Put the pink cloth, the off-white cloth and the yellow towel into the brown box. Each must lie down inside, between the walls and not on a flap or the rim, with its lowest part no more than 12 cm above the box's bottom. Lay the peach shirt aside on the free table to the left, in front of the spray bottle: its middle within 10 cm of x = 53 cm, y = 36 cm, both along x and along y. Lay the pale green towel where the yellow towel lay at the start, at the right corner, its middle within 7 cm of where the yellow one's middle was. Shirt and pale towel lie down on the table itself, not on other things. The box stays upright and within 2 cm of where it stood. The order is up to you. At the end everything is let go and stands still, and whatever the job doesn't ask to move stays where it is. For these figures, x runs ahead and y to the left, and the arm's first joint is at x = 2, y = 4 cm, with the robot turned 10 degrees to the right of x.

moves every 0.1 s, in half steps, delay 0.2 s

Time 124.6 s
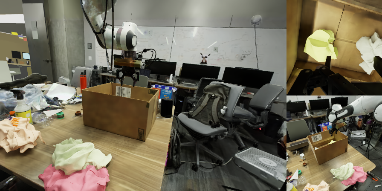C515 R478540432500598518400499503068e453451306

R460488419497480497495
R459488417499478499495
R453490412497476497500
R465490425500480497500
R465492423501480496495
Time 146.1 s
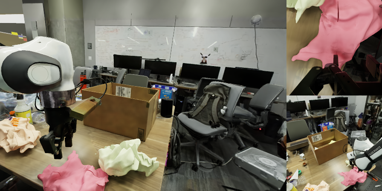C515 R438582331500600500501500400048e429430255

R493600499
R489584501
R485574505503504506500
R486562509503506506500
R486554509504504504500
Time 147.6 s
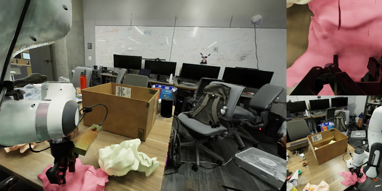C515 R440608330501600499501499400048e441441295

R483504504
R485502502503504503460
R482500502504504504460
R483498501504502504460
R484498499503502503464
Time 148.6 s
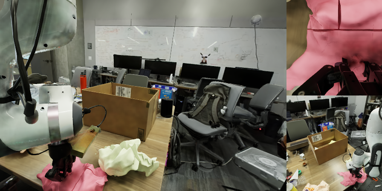C515 R438610331500600500500500400021e441443299

R498498496
R500498497
hold
hold
hold
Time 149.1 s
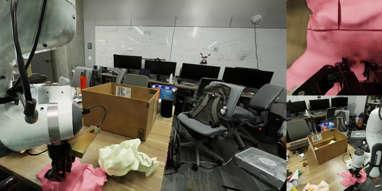C515 R437610330500600500500500400021e442442297

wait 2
R492468512
R484438526
R481396545500502500490
R489360554501502499490e433422324
R500334554501512499490e385426299
R503360535500508497490e386442330
R499344537500516500490e376454321
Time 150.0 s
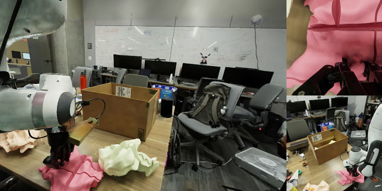C515 R433600338498600500495500400021e440437285

R508338539501526501490e380470325
R519334547503536503490
R528338552506542503490
R530346554504546504490
R527350554505550507490
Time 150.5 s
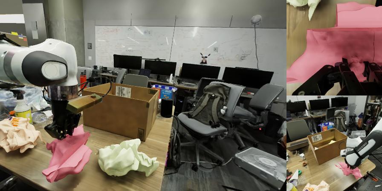C515 R433577344497600500478499403021e426431262

R524354557503554508490
R521354557505554510490
R520354558505556510490
R520356561505556510490
R520358564505556510490e497502494
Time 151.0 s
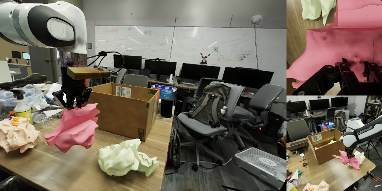C515 R439551353496600504448501414021e417432248

R522364574506554511490e509496511
R526370582506554511490
R533382595505554510490
R538392607505554510490
R538416613503546508490
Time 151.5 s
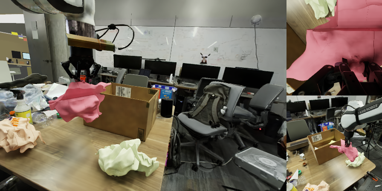C515 R442527364494599511422502438021e415432246

R536438616503540508490
R533454613503534508490
R526470591502524507490
R528478595502522507490
R529480602503522506490
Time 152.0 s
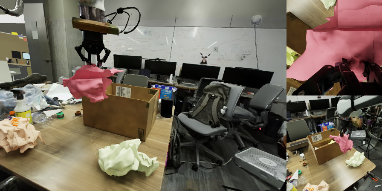C515 R448513381495598518407502464021e420431255

R532480614506524505490
R528484600506518503490
R530490605507518504490
R530494610507518504490
R535494620509520505490
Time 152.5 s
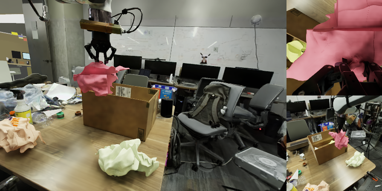C515 R451510393496598520403501476021e427431264

R528496603507516504490
R530496607509516505490
R531496612509518505490
R533496621509520505490
R525496603509516505490
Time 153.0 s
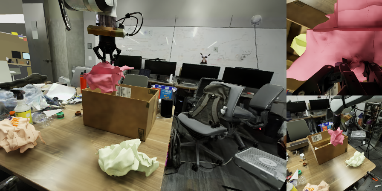C515 R456510407499597523401502487021e437432274

R524500608509516505490
R526500612509518505490
R528498622510520504490
R525500603509516505490
R530508607509516505490
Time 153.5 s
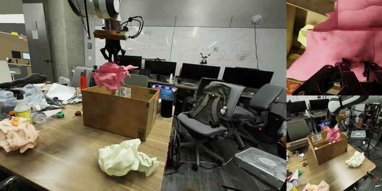C515 R460509421502596527400502499021e446436284

R533512610507518504490
R537514620509520502490
R529514602506516503490
R531526600504516501490
R532536599503518503490
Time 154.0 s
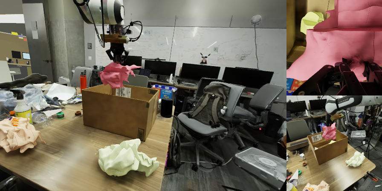C515 R463510437505595532400501510021e452443296

R535544604501520501490
R530540586501516501490
R530556581500514500490
R529568575499514501490
R531580573497514500490
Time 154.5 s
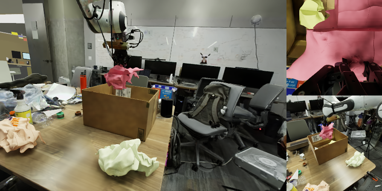C515 R466514451507594534402500520021e455453308

R526568561497512500490
R523576553497510500490
R519584544496508499490
R521594540496508499490
R519580533497506497490
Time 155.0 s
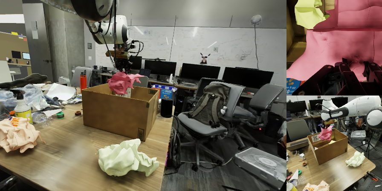C515 R469526459508594533403499526021e455464317

R517586529497504497490
R515590525497502497490
R515598522497502497490
R515582522
R515588522499502499490
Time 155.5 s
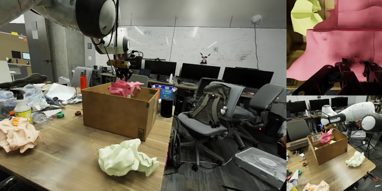C515 R469541462508595529404500528021e455471323

R514592521
R514600518499502499490
R514586518
R512590516497500497490
R512592519
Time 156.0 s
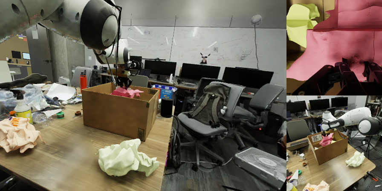C515 R470556462507596526404499528021e456477326

R512600519497500497490
R512586519
R512584519
R514574521500500497490
R514568518
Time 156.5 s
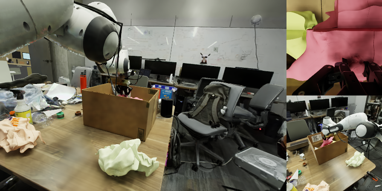C515 R469570462506597523404499529021e456484329

R514562518
R512556516
R514548515501498496490
R514542515
R514538515
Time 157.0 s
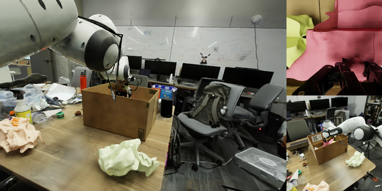C515 R469579462505597522404498529021e456490331

R514536515500498494490
R512538514
R512538514
R512532511
R513526509
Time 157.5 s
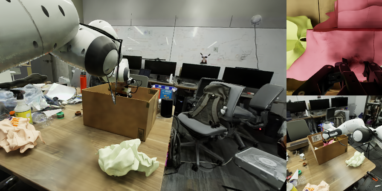C515 R470583463505597522405499530021e456494332

R513520509
R515518508
R513518506
R513518506
R510518507
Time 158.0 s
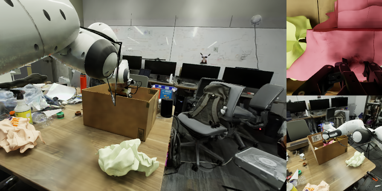C515 R470585463506597522405499530021e455495332

R506514505
R504514501
R501514496
R501512493
R500512492
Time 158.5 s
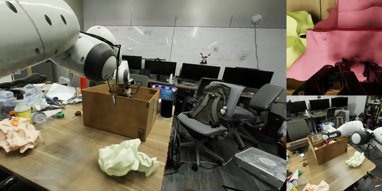C515 R471585465508597523404501529021e454498333

R498512490
R499512489496500502533
R499512489496500502533
R498512487496500502533
R500504492496500502525
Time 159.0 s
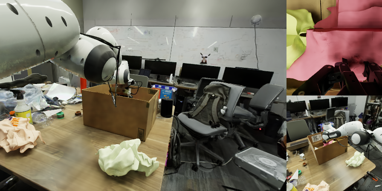C515 R471586465508597523404501529025e454499333

R498492496499500501516
R501486499500500500507
R500486500
R499488499
R497490497
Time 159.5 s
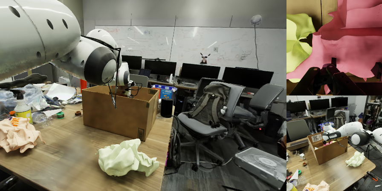C515 R471588464507597522404501529054e454500333

R497492497
R497496494
R497498494
R497502494
R495502493
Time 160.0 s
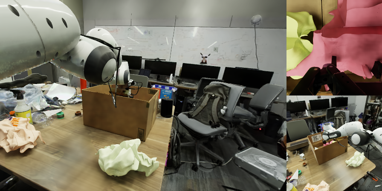C515 R472587465508597522404501529053e454499333

R496502496
R496502496
hold
hold
hold
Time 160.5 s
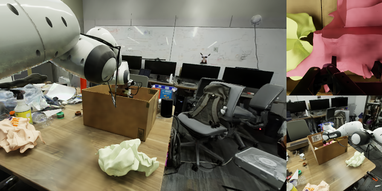C515 R471587464508597521404501528053e454499333

hold
hold
hold
hold
hold
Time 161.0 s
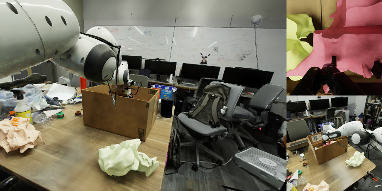C515 R471587464507597521404501528053e454498333

hold
hold
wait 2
R500476503
R500450503
R500412500
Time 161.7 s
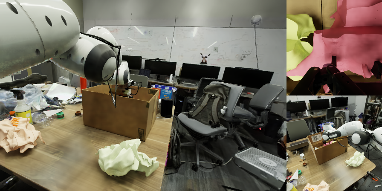C515 R471587464507597521404501528053e454498333

R498384496
R495368482496500502506
R491362471493500502506
R486364455493498502514
R483370444493498502509
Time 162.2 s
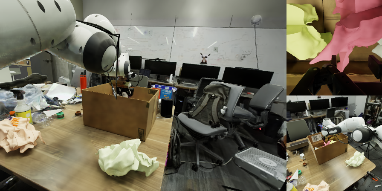C515 R472570466508597524404500530057e454490331

R478378429493496502522
R476382416492498500514
R481420429492498500513
R486456444492498500500
R490488464494498500500
